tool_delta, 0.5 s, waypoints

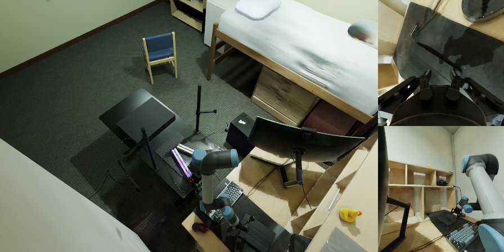R 393 1805 265, 48 82 -30, -84 53 10, 52. Camera 1871, 0 83 56, 100 0 0

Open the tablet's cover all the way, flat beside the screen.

R508480519505496442513
